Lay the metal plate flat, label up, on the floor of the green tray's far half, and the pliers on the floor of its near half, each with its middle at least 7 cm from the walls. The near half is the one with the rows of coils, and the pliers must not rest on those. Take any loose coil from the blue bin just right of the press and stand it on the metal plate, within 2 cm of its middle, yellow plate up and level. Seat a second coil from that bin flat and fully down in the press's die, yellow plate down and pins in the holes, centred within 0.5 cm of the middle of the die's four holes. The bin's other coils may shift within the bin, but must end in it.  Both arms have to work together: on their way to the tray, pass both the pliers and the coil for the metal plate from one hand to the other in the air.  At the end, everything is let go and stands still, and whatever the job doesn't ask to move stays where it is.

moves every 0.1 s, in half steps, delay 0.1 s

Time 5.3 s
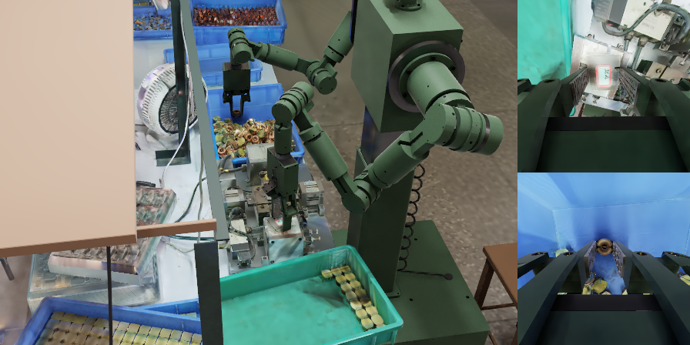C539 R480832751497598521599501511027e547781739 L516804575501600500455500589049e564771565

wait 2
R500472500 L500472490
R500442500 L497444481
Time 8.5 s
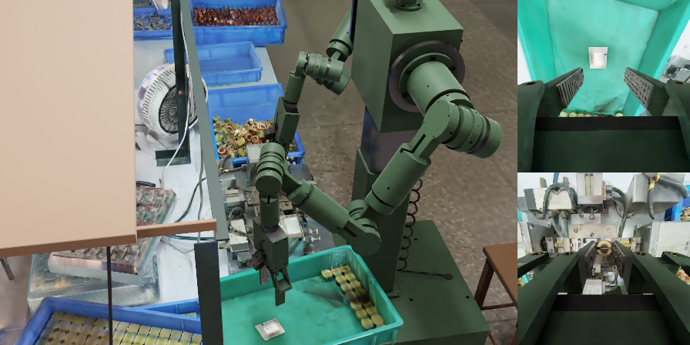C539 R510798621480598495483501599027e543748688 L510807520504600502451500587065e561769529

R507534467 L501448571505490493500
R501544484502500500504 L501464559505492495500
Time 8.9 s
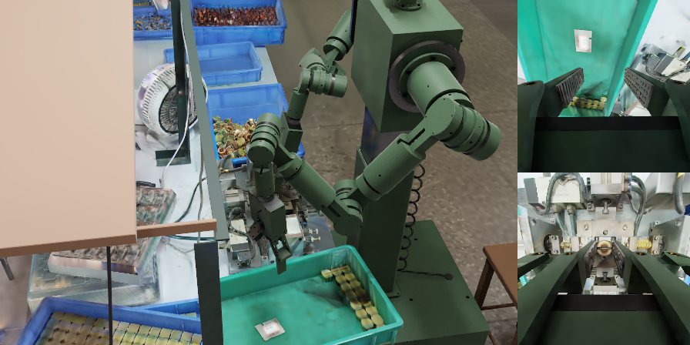C539 R511805615480598496483501599027e541744687 L511798533509599506446500584065e554764538

R500500500500500502490
hold
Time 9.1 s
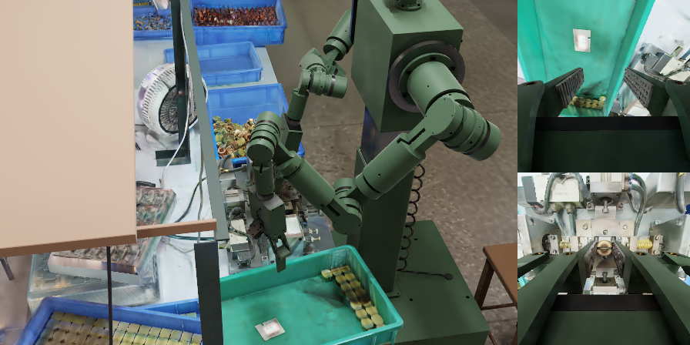C539 R512805615479598496483501599027e541744687 L510797534509599506446500584065e553763539

R500500500500500500504
hold
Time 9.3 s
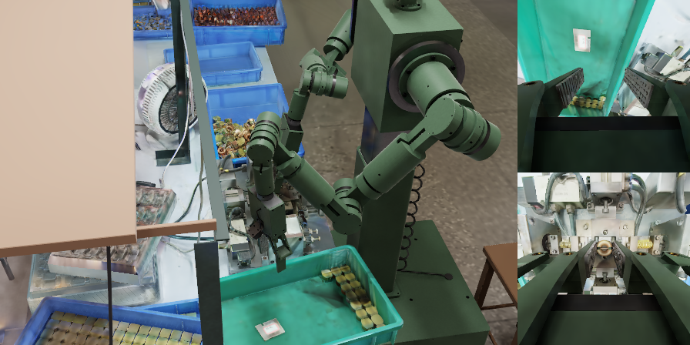C539 R512805615479598496483500599027e541744687 L510797534509599506446500584065e553763539

hold
R500500500500500500490
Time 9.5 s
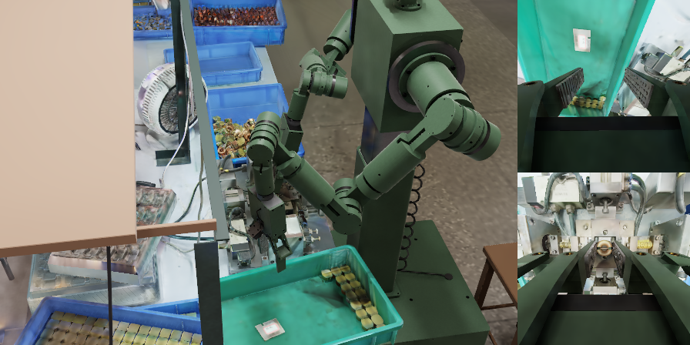C539 R512805615479598496483500599027e541744687 L510797534509599506446500584065e553763539

R496506501500500500507
R492514501
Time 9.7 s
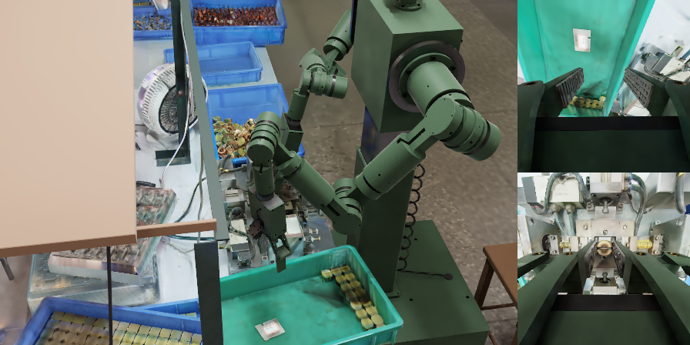C539 R511806615479598496483501599027e541744687 L510797534509599506445500584065e553763539

R494514501
R498510502
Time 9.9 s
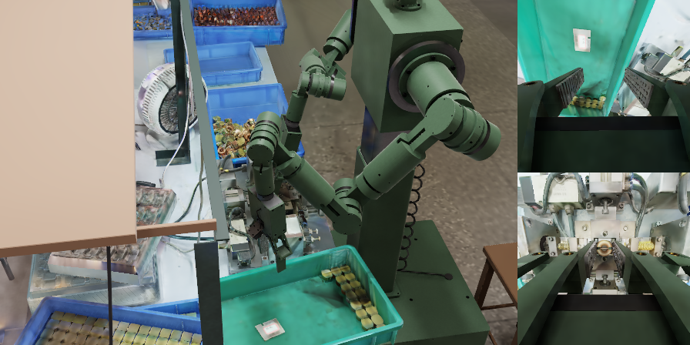C539 R511807615479598496483501599027e541745688 L511797534509599506445500584065e553763539

R500510500e485496508
R500510500e483494507
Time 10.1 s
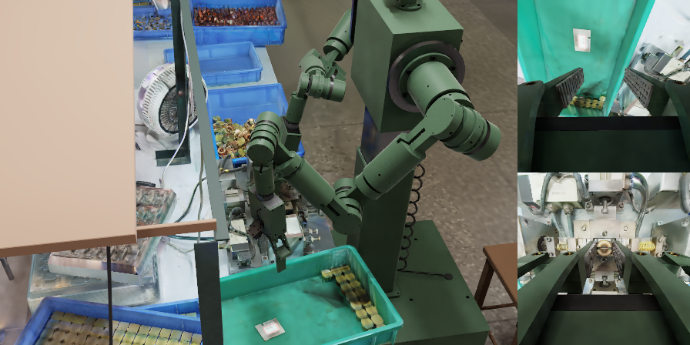C539 R511808615479598496483501599027e540745688 L511797534509599506445500584065e553763539

R495504503
hold
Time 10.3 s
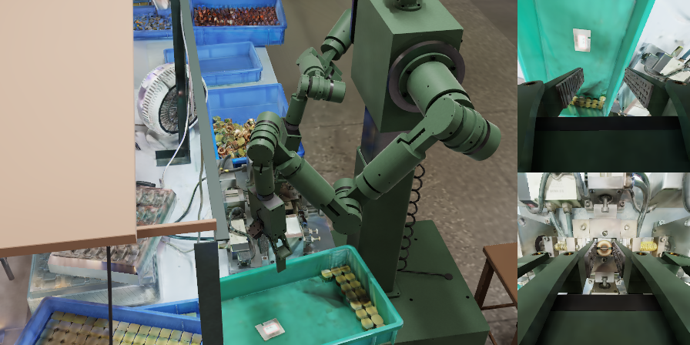C539 R510809615479598496483501599027e539744689 L511797534509599506445500584065e553763539

hold
hold
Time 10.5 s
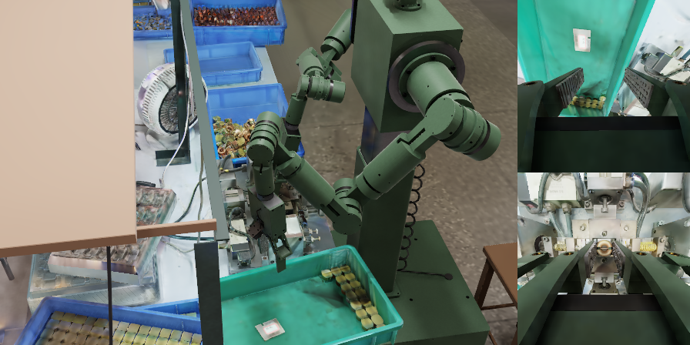C539 R510809615479598496483501599027e539744689 L511797534509599506445500584065e553763539

R500506500
R500510500
R500512502
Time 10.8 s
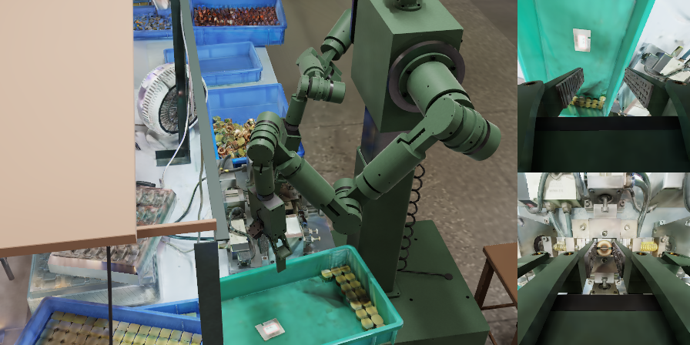C539 R510810615479598496483501599027e539744689 L511797534509599506445500584065e553763539

R500510502
R500508502
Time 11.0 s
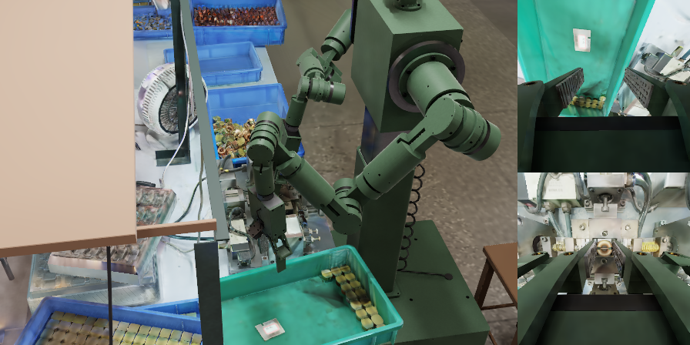C539 R510810615479598496483501599027e539745689 L511797534509599506445500584065e553763539

R500500500
R500500500
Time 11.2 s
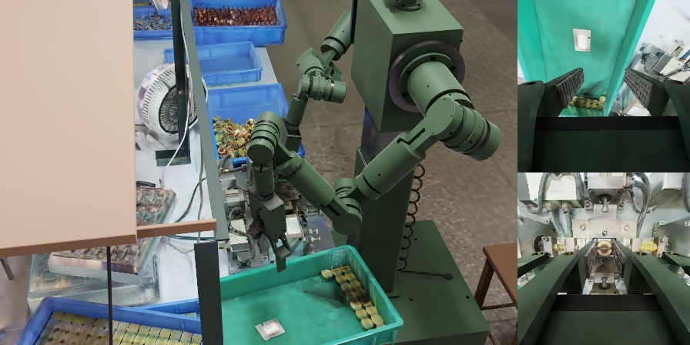C539 R510810615479598496483501599027e539745689 L511797534509599506445500584065e553763539

R502492500
R500486498
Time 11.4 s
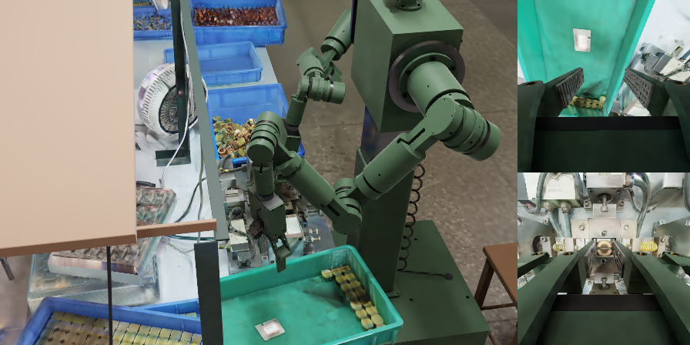C539 R510810615479598496483500599027e539744689 L511797534509599506445500584065e553763539

R500490498
R500496498
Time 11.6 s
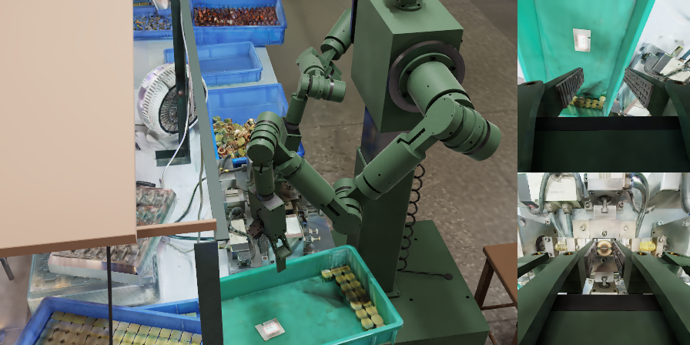C539 R510808615479598496483500599027e539744688 L511797534509599506445500584065e553763539

hold
hold
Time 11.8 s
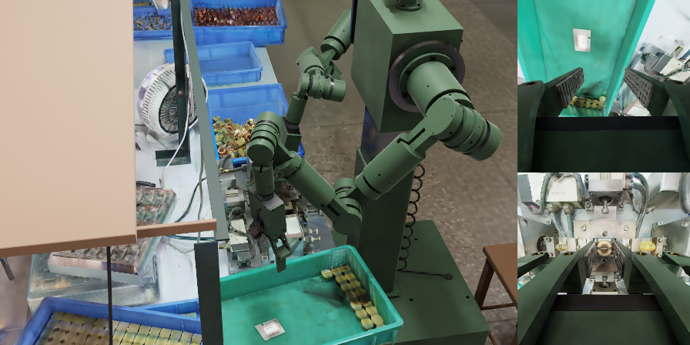C539 R510808615479598496483500599027e539744688 L511797534509599506445500584065e553763539

R500502500
R500506500
R500508502
R500508502
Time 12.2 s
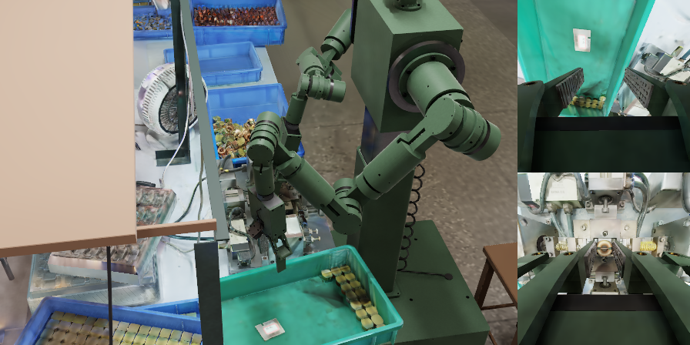C539 R511809615479598496483501599027e539744688 L511797534509599506445500584065e553763539

R500506500
R500506500e489498506
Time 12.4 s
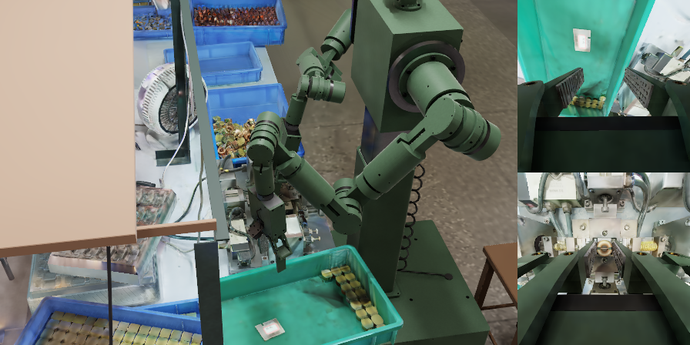C539 R511809615479598496483501599027e539744689 L511797534509599506445500584065e553763539

R500504502e489498508
R496502501
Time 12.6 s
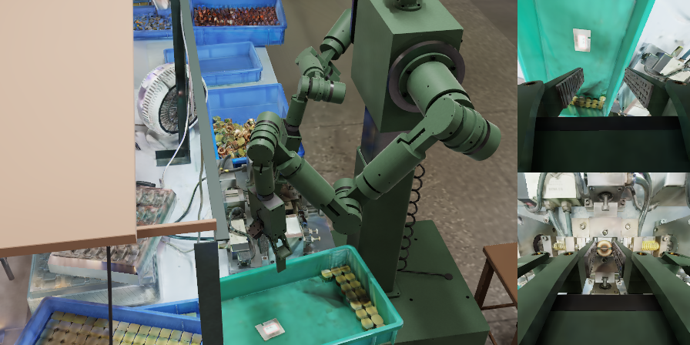C539 R511810615479598496483501599027e538744689 L511797534509599506445500584065e553763539

hold
hold
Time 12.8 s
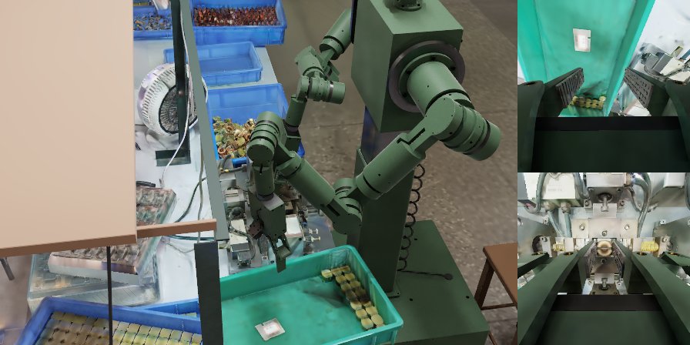C539 R510810615479598496483501599027e538744689 L511797534509599506445500584065e553763539

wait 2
R500496500500498502514
R500492500500498502511
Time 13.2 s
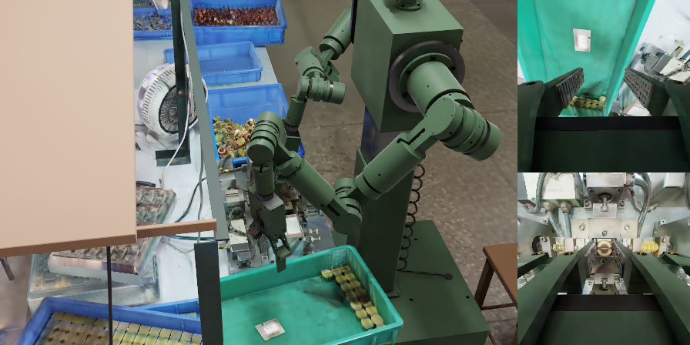C539 R510810615479598496483501599028e538744689 L511797534509599506445500584065e553763539

R500474502500500500509
R500458502
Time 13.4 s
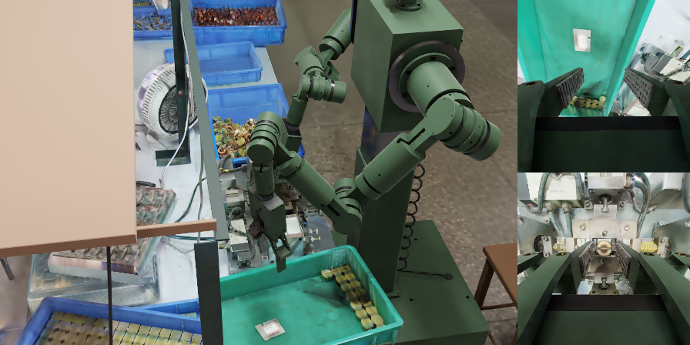C539 R510808615479598496483500598036e537743689 L511797534509599506445500584065e553763539

R484452514
R469450529
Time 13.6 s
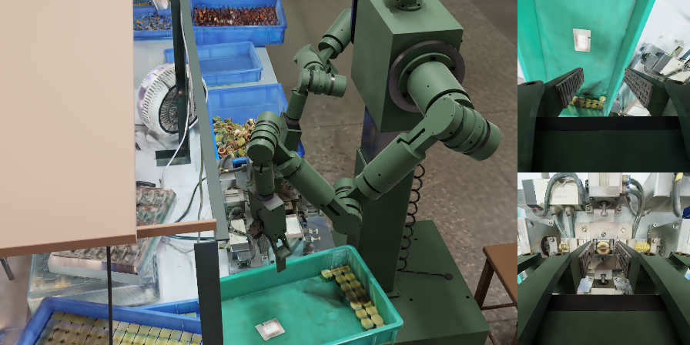C539 R510804616479598496483500598036e536742689 L511797534509599506445500584065e553763539

R446464558497490506500
R429480578496480510500
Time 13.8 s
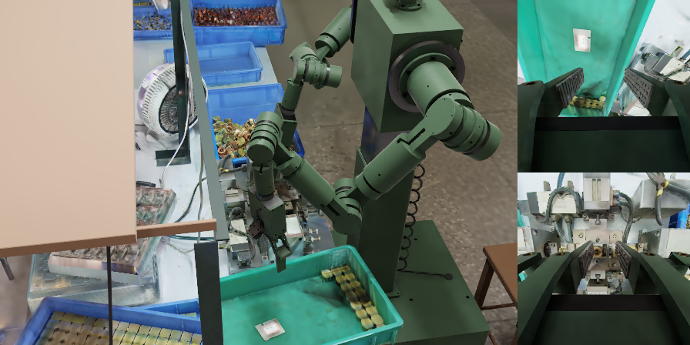C539 R506799620478597495481501598036e532742693 L511797534509599506445500584065e553763539

R423496589496476512500
R425506589496474512500
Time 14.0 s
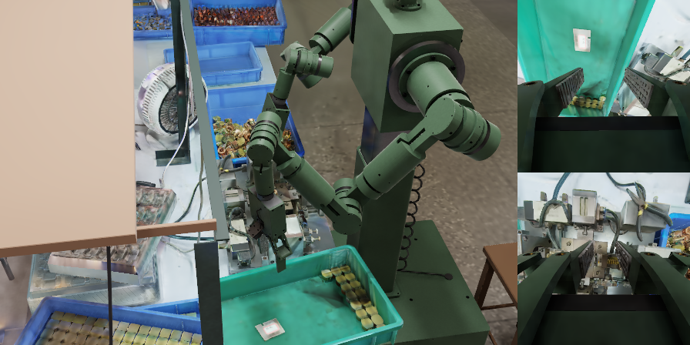C539 R498797629475596492472501596036e526746702 L511797534509599506445500584065e553763539

R445518576499486508500
R465524563500496502500e504544553
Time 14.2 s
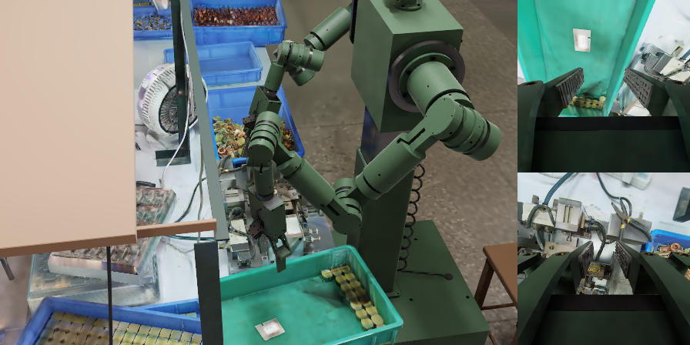C539 R491798638472595488464501593036e522750712 L511797534509599506445500584065e553763539

R484514534e513530522
R499504508
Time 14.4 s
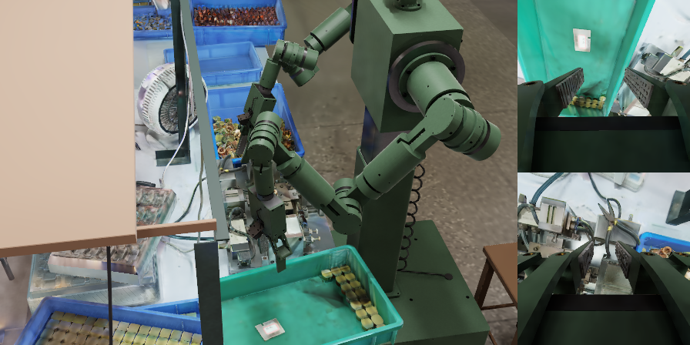C539 R488800643471595488463500593036e522754717 L511797534509599506445500584065e553763539

R500500500
hold
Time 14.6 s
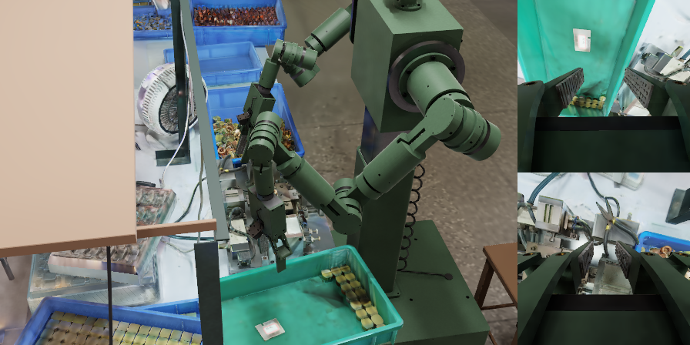C539 R488800644472595488463501593036e523755717 L511797534509599506445500584065e553763539

R492524499
R484546497500502500500
R486546502
